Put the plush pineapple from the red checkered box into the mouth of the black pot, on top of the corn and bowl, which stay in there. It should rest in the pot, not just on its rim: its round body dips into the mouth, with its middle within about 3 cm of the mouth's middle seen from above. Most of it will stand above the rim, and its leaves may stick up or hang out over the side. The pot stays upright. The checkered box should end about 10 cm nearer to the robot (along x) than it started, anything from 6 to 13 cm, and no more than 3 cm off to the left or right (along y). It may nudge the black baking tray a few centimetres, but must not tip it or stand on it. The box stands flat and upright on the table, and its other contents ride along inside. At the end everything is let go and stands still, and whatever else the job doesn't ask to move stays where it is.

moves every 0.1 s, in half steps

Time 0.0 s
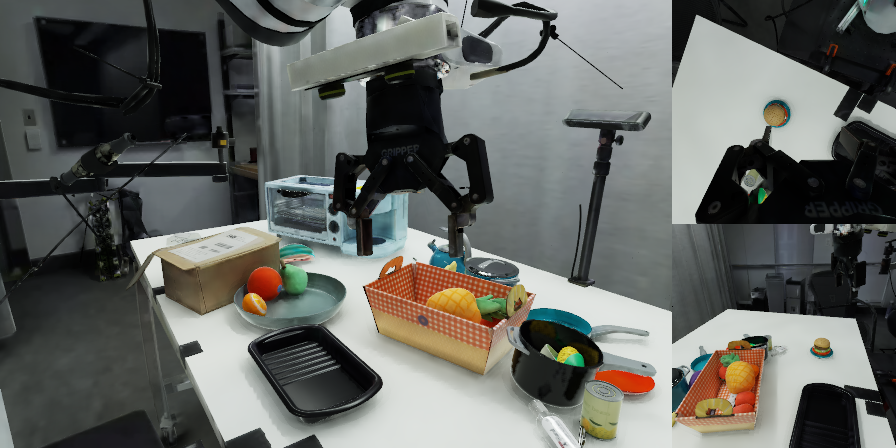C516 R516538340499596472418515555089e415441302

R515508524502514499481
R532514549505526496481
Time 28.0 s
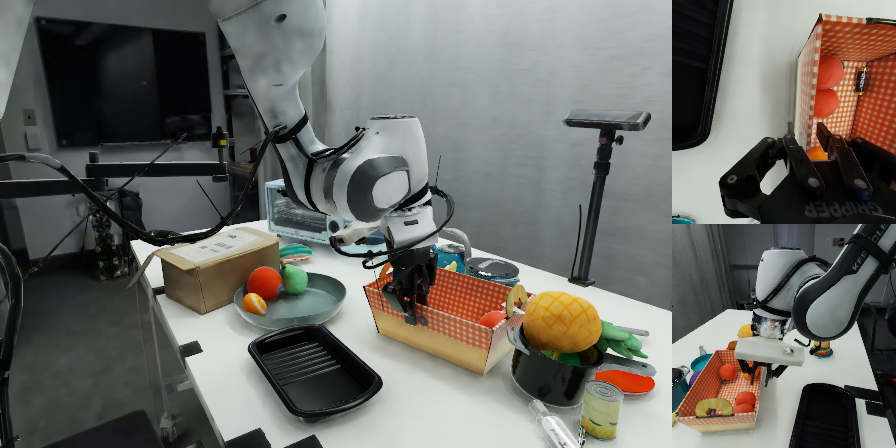C516 R534590417515598516567478571031e457456345

R500500500500500500464
R500500500500500500475
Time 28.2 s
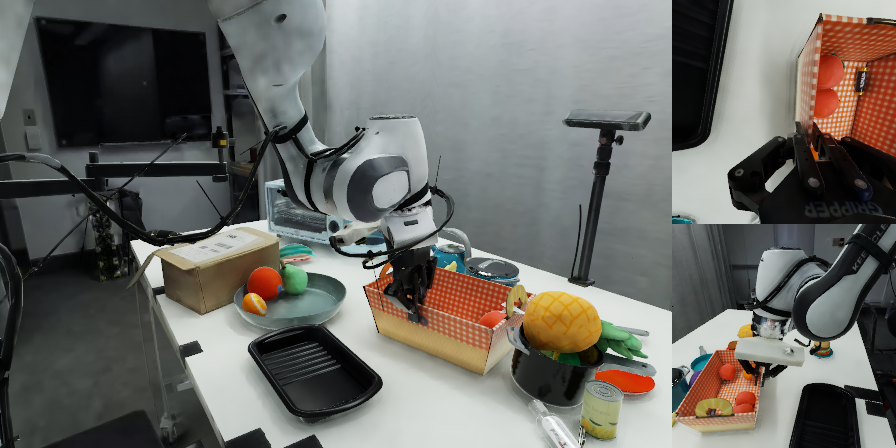C516 R534590417515598516567478571011e457456345

R500500500500500500485
R501500502500500500495
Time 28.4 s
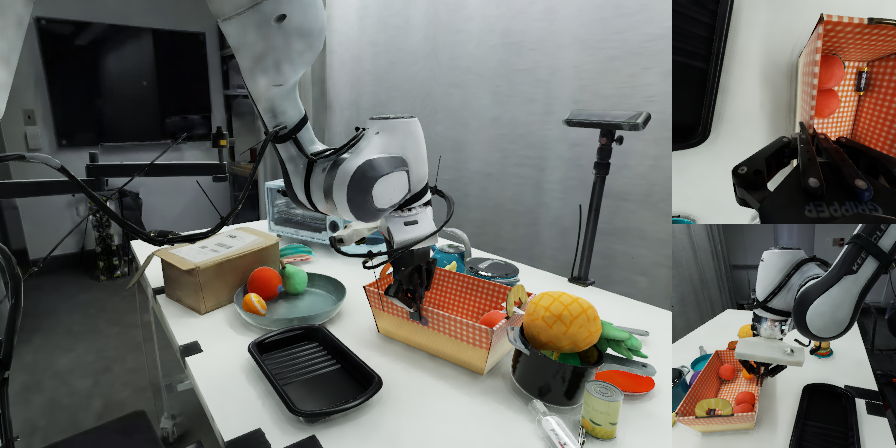C516 R534590417515598516567478571006e457456345

R501500502500500500494
R501500502500500500495
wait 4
R490500493
R479500488
R454500473
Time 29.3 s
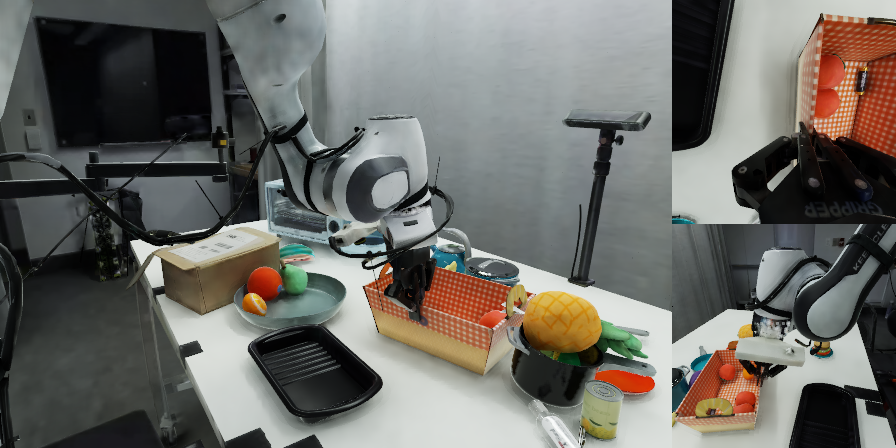C516 R534590416515597516567478571006e457456345

R431500459
R416500453
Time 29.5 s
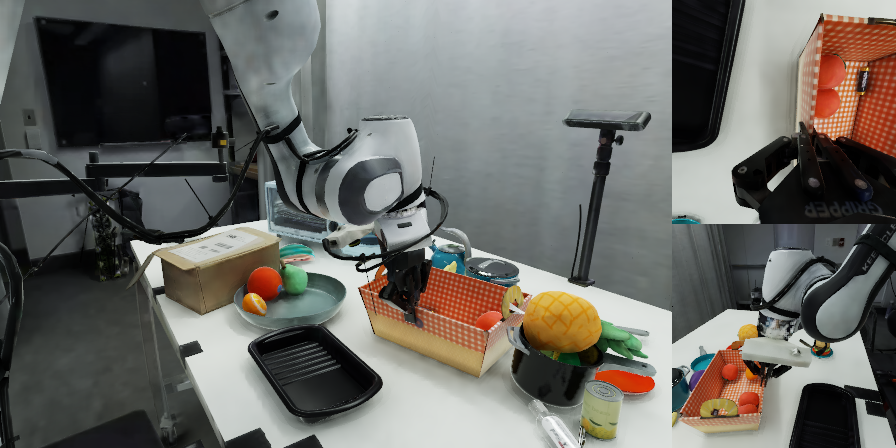C516 R530590414515597517567477571006e455455343

R414500452
R420500456
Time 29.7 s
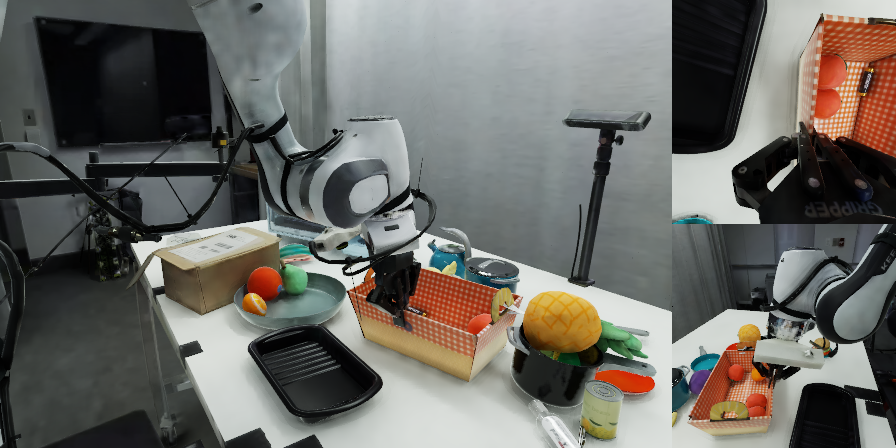C516 R525590411515597517566477572006e453453341

R443500467
R452500472
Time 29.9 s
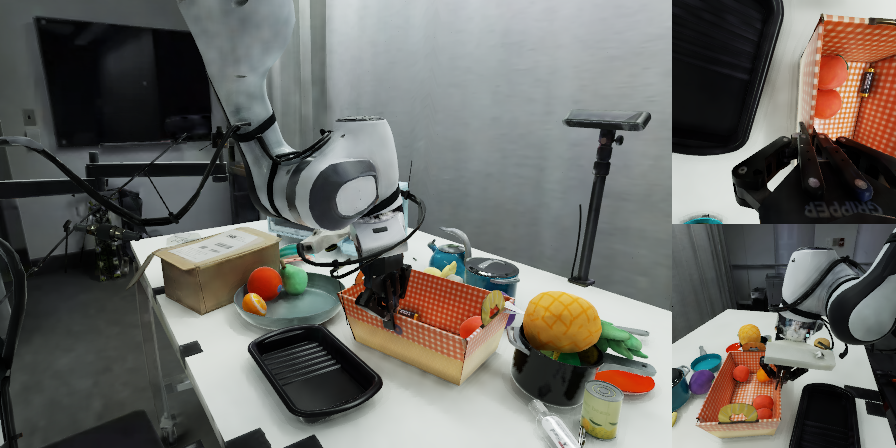C516 R521590409515597517566478572006e451451340

R460498476
R466498478
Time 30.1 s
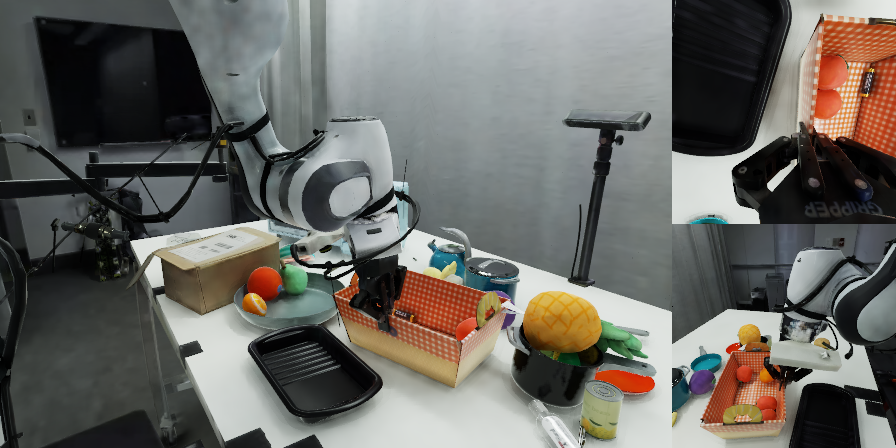C516 R519591408514598517566478572006e450450339

R468498479
R472498482
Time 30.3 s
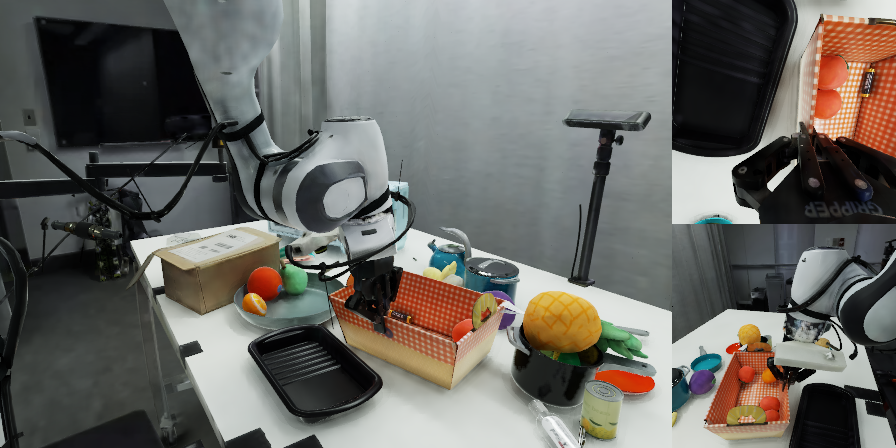C516 R517591407514598517566478572006e449450338

R473498484
R475498483
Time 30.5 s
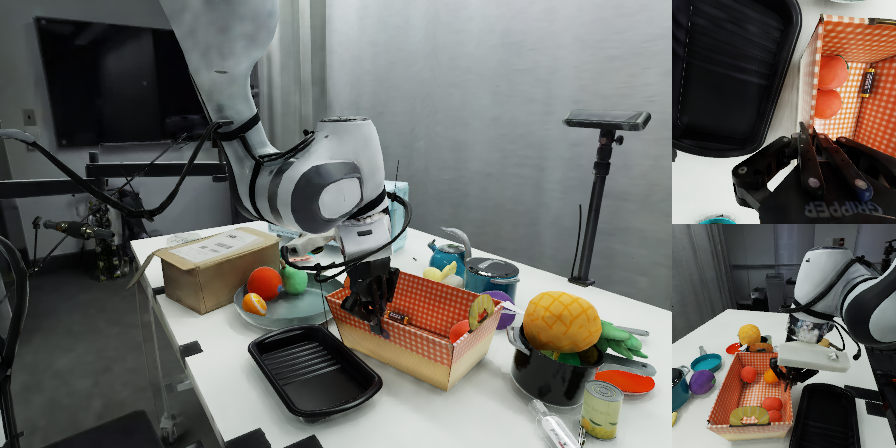C516 R516591406514598517566478572006e448449337

R475498485
R481498487
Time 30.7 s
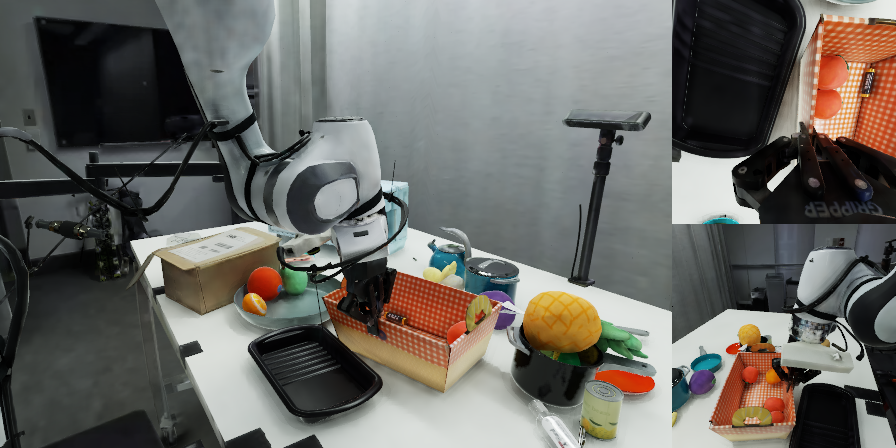C516 R514591406514598517566478572006e448449337

R487498491
R490498493
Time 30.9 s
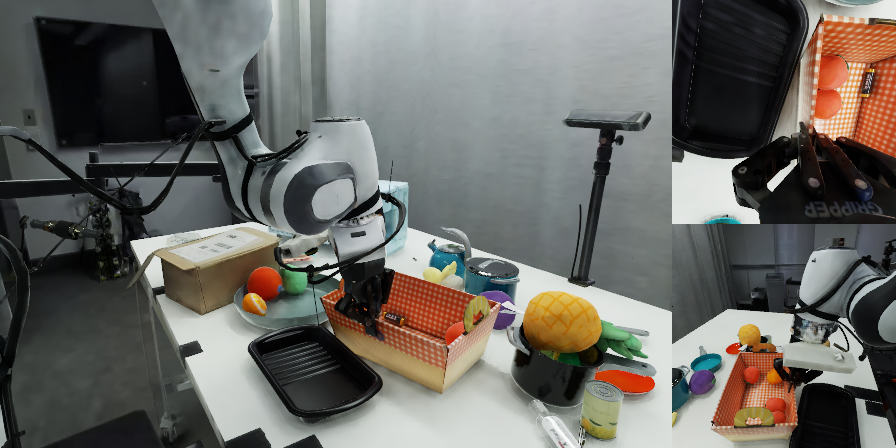C516 R514591405514598517566478572006e447448337

R493498494
R496498495
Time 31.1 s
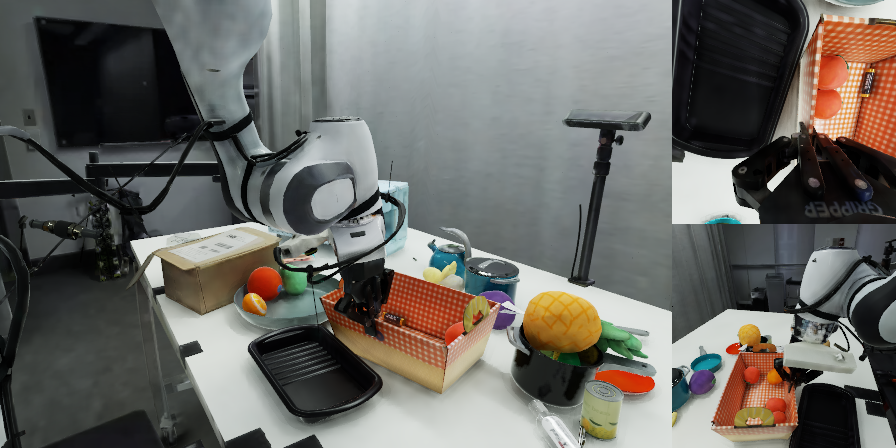C516 R513591405514598517566478571006e447448337

R496498495
R496498495
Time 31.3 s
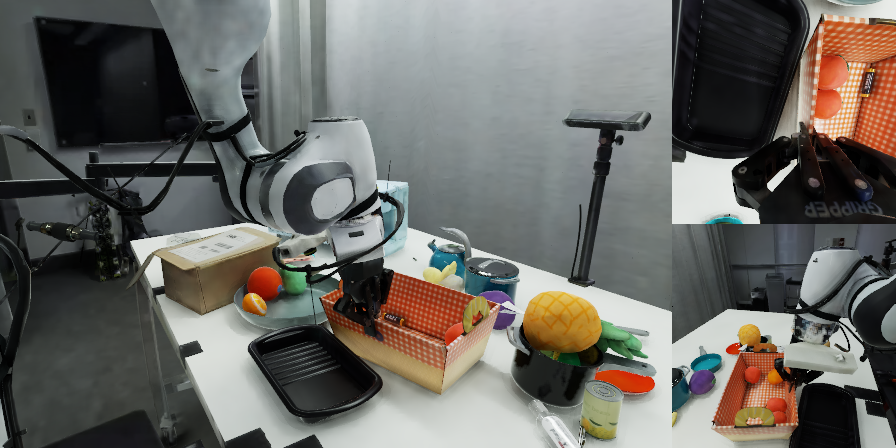C516 R513591405515598516567478571006e447448336

R497498497
hold
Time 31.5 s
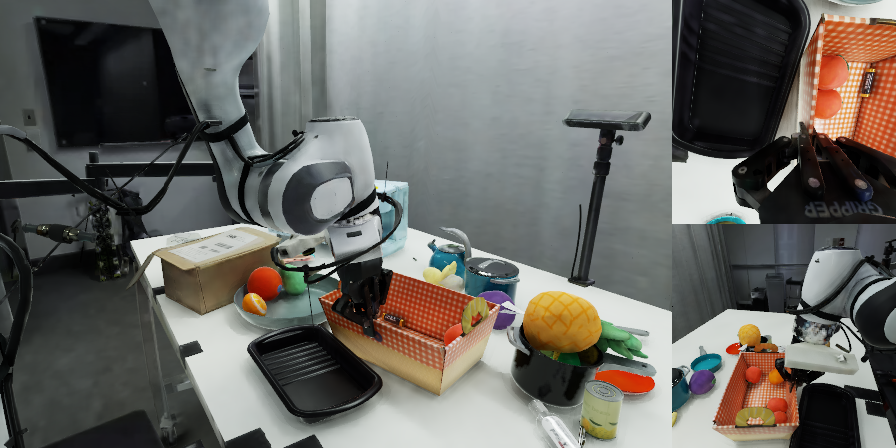C516 R513590404515598516567478571006e447448336

hold
hold
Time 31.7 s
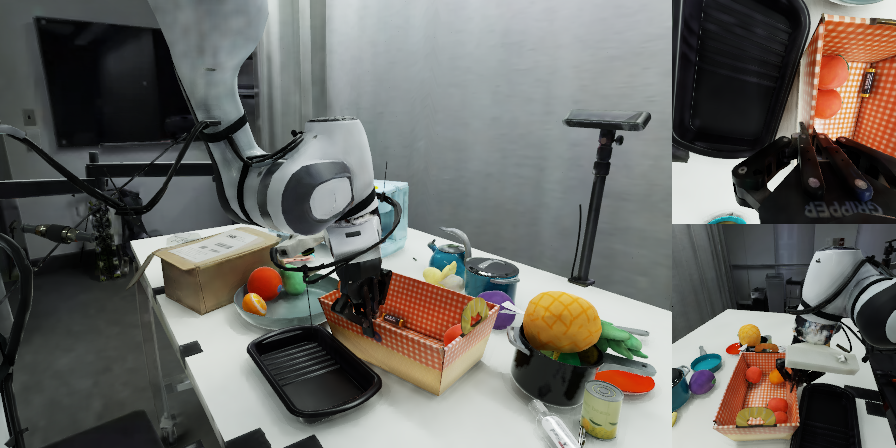C516 R513590404515598516567478571006e447448336

hold
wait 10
R503500501502500499540
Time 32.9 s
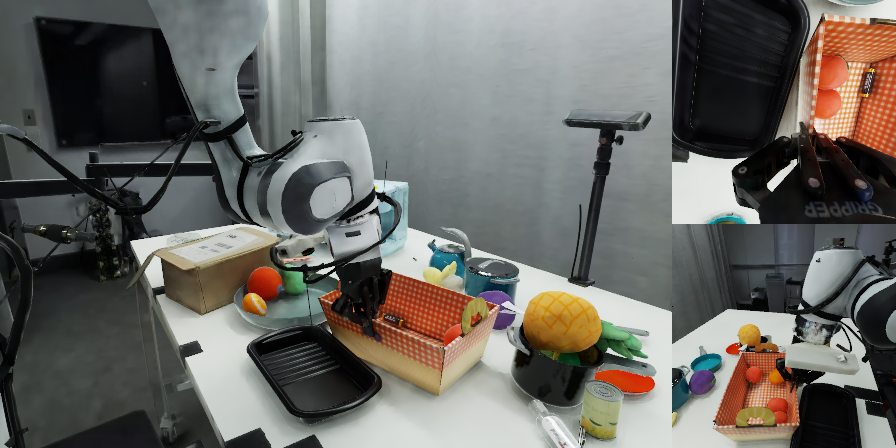C516 R513590404515598516567478571007e447448336

R503500501502500499540
R502500499500500500540
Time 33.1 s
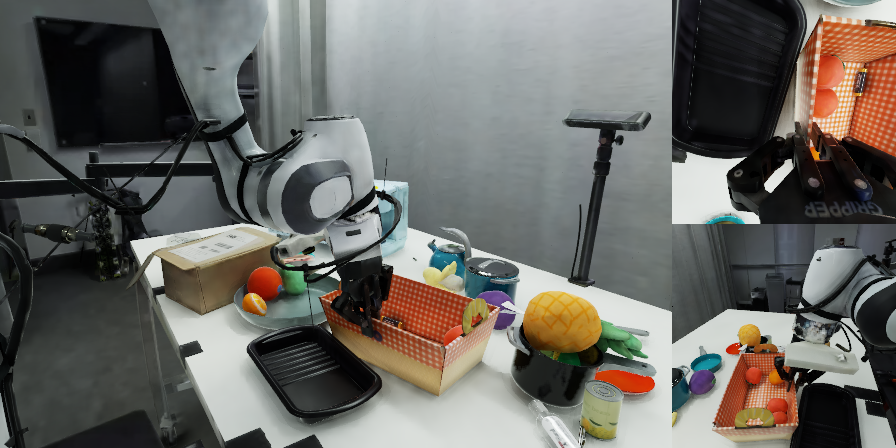C516 R513590405516597517567477571023e446448336

R498504496499500503531
R497506495499500503521
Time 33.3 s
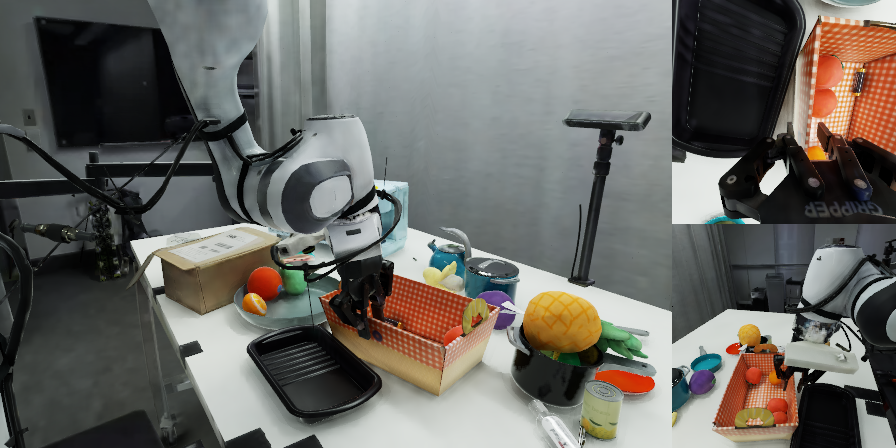C516 R513589405516597517567477570042e446448336

R497506495499500503512
R496506495
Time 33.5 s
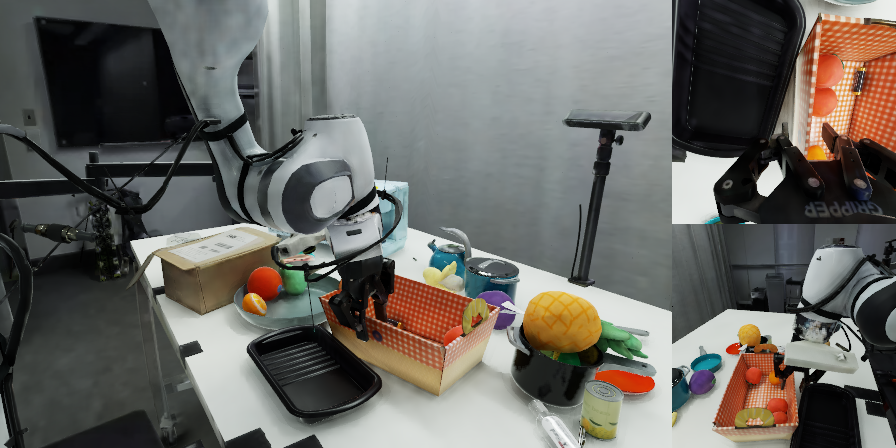C516 R513590405516597517567477570049e446448336

R495506498
R496506500
